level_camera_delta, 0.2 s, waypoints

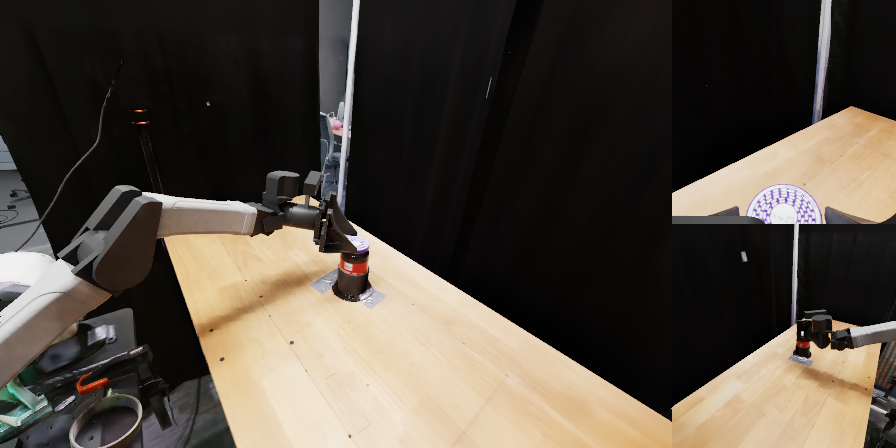R 54 342 562, 99 10 -8, -8 -2 -100, 74. Camera 480, 2 47 88, 100 -5 0

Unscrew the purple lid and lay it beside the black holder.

R510505498499500501500
